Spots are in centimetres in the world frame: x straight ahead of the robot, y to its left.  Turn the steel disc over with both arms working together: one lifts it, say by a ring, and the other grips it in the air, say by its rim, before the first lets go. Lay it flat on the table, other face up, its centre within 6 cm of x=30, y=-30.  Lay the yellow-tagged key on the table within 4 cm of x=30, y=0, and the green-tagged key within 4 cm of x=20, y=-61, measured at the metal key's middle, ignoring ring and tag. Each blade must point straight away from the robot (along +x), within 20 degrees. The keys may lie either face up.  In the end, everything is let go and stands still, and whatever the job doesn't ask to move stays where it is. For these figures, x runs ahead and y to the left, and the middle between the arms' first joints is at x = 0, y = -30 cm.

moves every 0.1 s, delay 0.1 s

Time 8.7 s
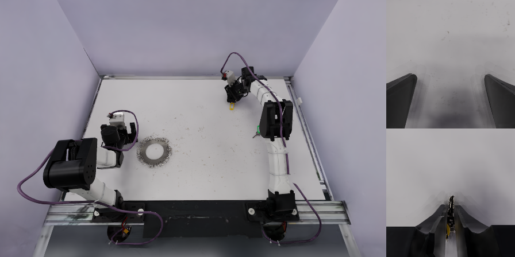C559 R550709427449575541561499579008 L416704373487543589599506511086

R501503497
R501503497
R501503497
R501503497
R501503497
R501503497
R501503497
R499492494
R497482491
R492461486
R488440480498502499493
R480426471500503499493
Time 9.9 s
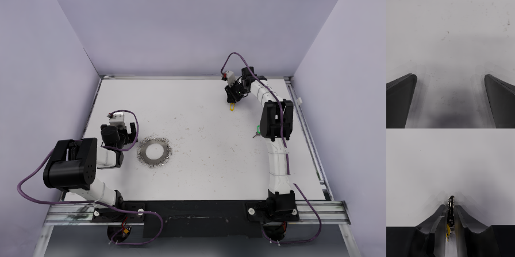C559 R551708425449577538561501579007 L416704373487543589599506511086

R480431479502503500493
R474430473504503501493
R474450472503504501493
R474469464500505500493
R470474467502504500493
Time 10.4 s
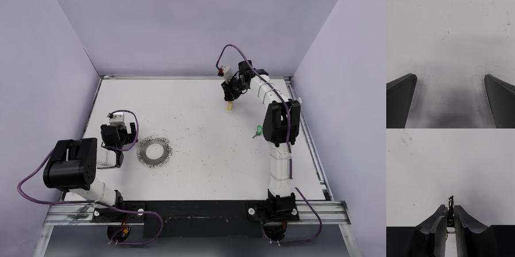C559 R542692412450579537562502579007 L416704373487543589599506511086

R468475473505504501493
R468475475507505502493
R469476476508506502493
R469476478509506502493
R468476479509506503493
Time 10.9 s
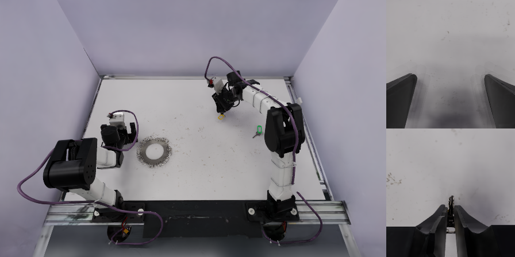C559 R531694395452581534562504578007 L416704373487543589599506511086

R467478480509506503493
R468479479508506503493
R467479479508506503493
R467479478508507504493
R466481479508507504493
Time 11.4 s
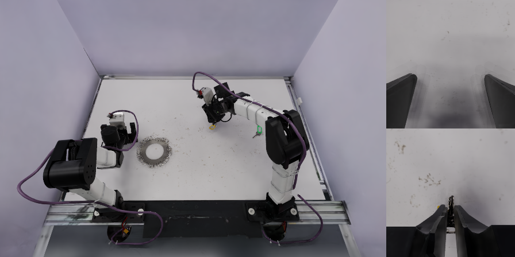C559 R519695381453581536563502578007 L416704373487543589599506511086

R465482481507507504493
R464482484507507504493
R460486492507507504493
R457489498507507504493
R459489505507507505493
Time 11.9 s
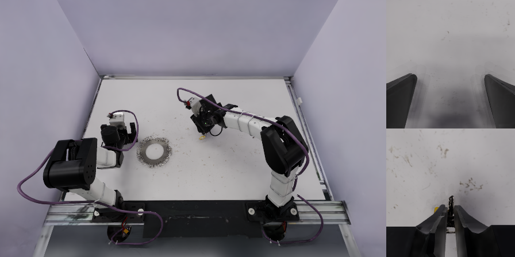C559 R506696370454580538564501577007 L416704373487543589599506511086

R457496513505507504493
R455500519505507504493
R458498522505507504493
R462501518504506504493
R466501516504506503493
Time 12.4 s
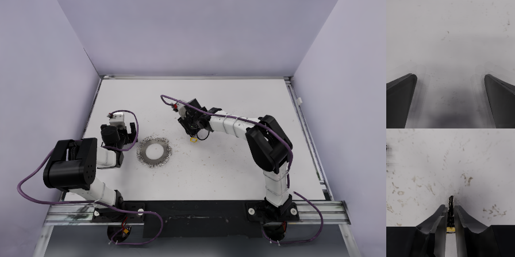C559 R493702371455580539566500576007 L416704373487543589599506511086

R469499517505505504494
R471499515505505504494
R475497514505504504493
R477495514505504504494
R478493515505504504494
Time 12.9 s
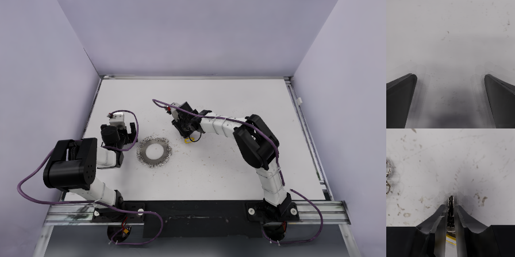C559 R487707372456581539567500574007 L416704373487543589599506511086

R481491514505503504494
R482491513505503504494
R483492512505503504494
R484495511505503504494
R484497510505503504494
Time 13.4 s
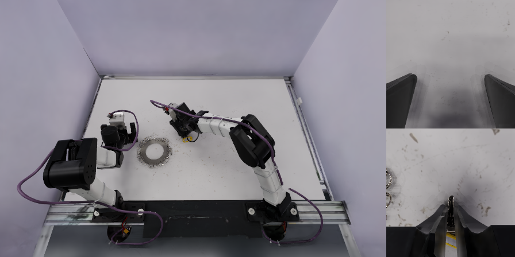C559 R484708374455580540567500574007 L416704373487543589599506511086

R486497509504503503494
R489497508503503503494
R491497507502503502494
R491497506502503502494
R492497506502503502494
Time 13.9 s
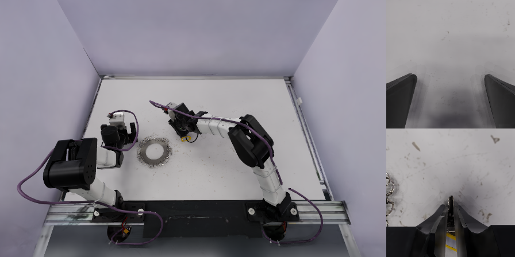C559 R483709375454578542567500574007 L416704373487543589599506511086

R492497506502503502494
R493497505502502501494
R494497504
R496497502
R499497501
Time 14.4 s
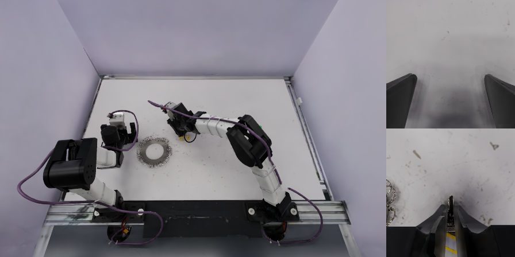C559 R481709376454577544569499573007 L416704373487543589599506511086

R500497501
R500497501
R500497501
R500497501
R500497501
R500497501
R500497501
R500497501
R500498501
R500498501
R500498500
R500498500
R500498501
R500498501
R500498500
R499498500500500501518 L504496500498500497500
R500498500500500501518 L508492500495500494500
R500498500500500500516 L517483501490499488500
R499498500 L524471505488499483500
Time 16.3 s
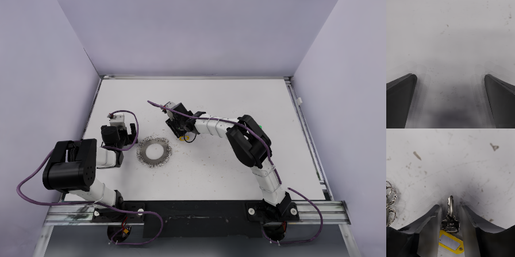C559 R481709376454577544569499572024 L416705372488548587599503512086

R499489499 L533471505485498480500
R500481500 L538481497480498479500
R511472499499495497500 L538497489475496480491
R522464497499491494500 L536502486474495482491
R527462495499488493500 L530501487478495485493
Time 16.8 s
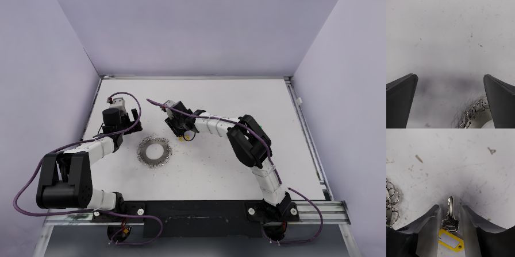C559 R481705376455578543567498574024 L428693377498562578598484514078

R536463495499485492500 L528502489480494487492
R542469494498483490500 L528504489480493488493
R545478491497482489500 L529504491481493488495
R548484489496481488500 L530501493481493489492
R549487487496480488500 L530500494481492490492
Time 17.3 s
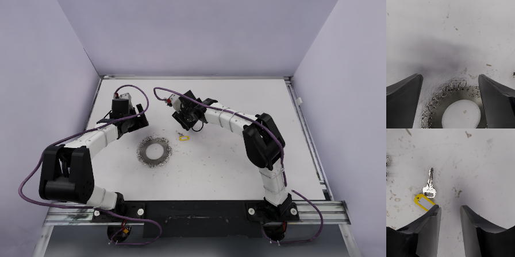C559 R493693377456581538557492582024 L438692376504575566594475522069

R548490486496480488500 L529501494481492491494
R550493485495480488500 L530502493481491492491
R552498482494479488500 L530504491481491493491
R552502481494479488500 L529503491481491493494
R553505480493479487506 L530504491481490494492
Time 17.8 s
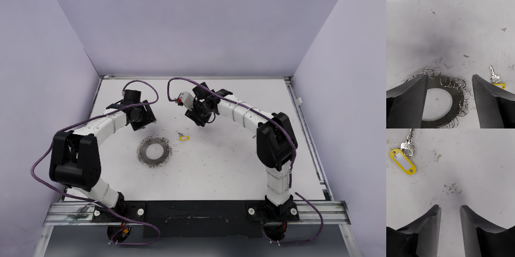C559 R511688378460587529537486592024 L451692377508587549589472536054

R553505479493479487506 L530504492480489495492
R550506479493479488500 L529504491481489496494
R552506478493479488500 L529506491480489497493
R553506478493479488500 L528507489480488498494
R550506478493480489500 L527507489480488499500
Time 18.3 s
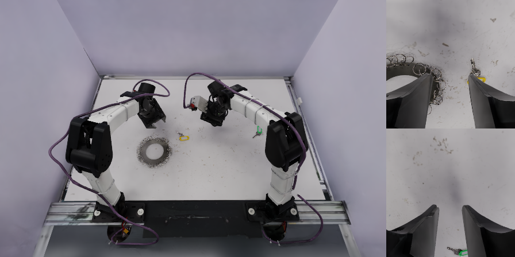C559 R528687377468593520516484597029 L462694378509594532583475550041

R551507478492480489500 L527509488480488501500
R551508478492479489500 L527510487479488502500
R550509478492480489500 L525511488480488502500
R552511478492480488506 L524513487480488504495
R552513478492479487506 L522515485480487505495
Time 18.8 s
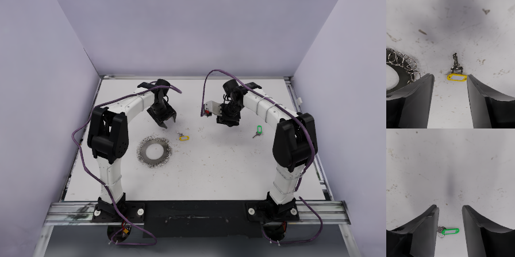C559 R545688376476596513495485599031 L474698379506599516576485563040

R551513478492480487500 L521514485480488506500
R551516478492480487500 L513509484484490505500
R550517478492480487500 L504504483488493504500
R547518479492481488500 L497499483492496503500
R535514480493485491500 L496496487494497503500
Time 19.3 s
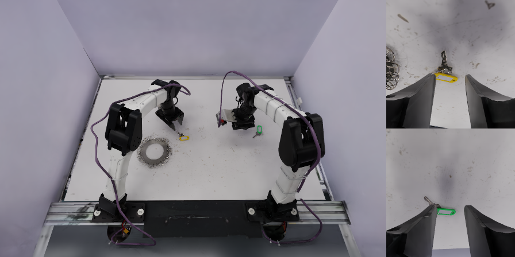C559 R560692375486599508476489596035 L480703378503600503571496570037

R529513481493486492500 L497496489495498502500
R524512482494488493500 L497496490496498502500
R523512484494489494500 L498496492497499502500
R521513485495491495500 L499497495
R518511486495492495500 L500497498
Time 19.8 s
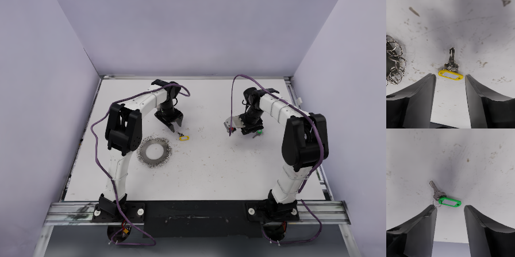C559 R570696373494600504462494592035 L478702376501600499569501572037

R515511486495493496500 L501497500
R514509486495494496500 L501498500
R514509486495495497500
R514510485494495497500
R513509485494495497500
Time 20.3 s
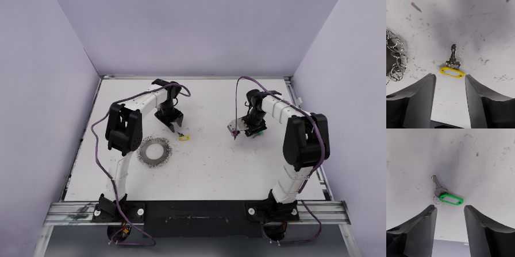C559 R573698373496600504457495590035 L479702375500600498569501572037

R510508485495496498500
R507507484494497498500
R505507484494498499500
R505505485495499499500
R505505485495499499500
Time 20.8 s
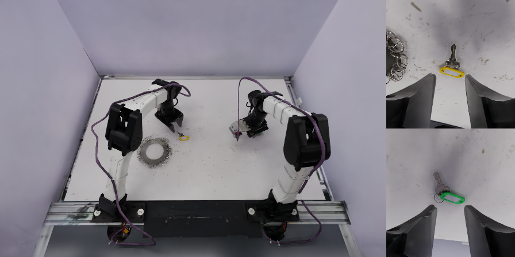C559 R574699373497600504454495589035 L479702375500600498569501572037

R504505484494499499500
R504504486495499499500
R503502489496500499500
R502501490496500499500
R501501493
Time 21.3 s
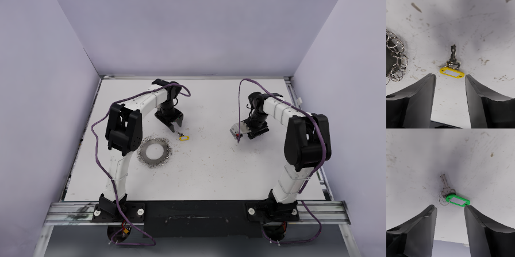C559 R575700371498600501454498589035 L479702375500600498569501572037

R500501496
R500500498
hold
hold
hold
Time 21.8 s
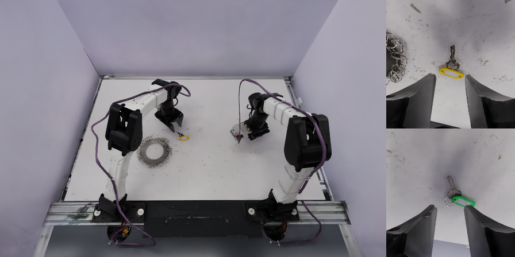C559 R576700369499600499454501589035 L479702375500600499569501572037

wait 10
R499504501501499500500 L501504501500502500500
R499507500 L502507502500503500500
R499514500501497500500 L502513503500504500500
R499520499500497500500 L503520503499506500500
R499518499500497500500 L502520502499505500500
R499519500 L501524500498504500500
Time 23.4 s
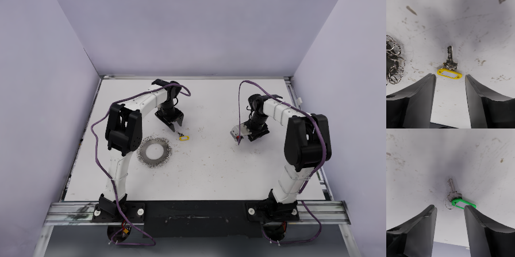C559 R576702368499600499453500588035 L479702377501600501571498570037

R499521501 L500528498497503501500
R499522499 L501527498497503501500
R499522499 L501526499497503501500
R500521499 L501526498497502501500
R500518499 L500526497496502501500
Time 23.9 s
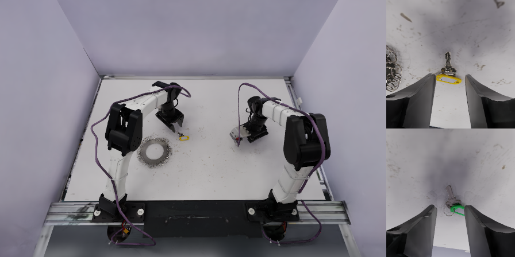C559 R576705369498600500452499588035 L480705377502600503572497570037

R500519498 L500528496496502501500
R499519498 L500528497496502501500
R500520497 L500528497496502501500
R500518497 L500526497496502501500
R500515497 L500523497496502501500
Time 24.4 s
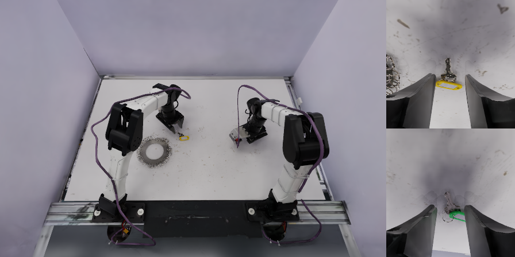C559 R576708369498600501452499588035 L479708377502600503572497570037

R499512497 L500521496495502502500
R499512497 L500520496495502502500
R500510496 L500520496495502502500
R500507498 L500518497496502501500
R500504499 L501514497497502501500
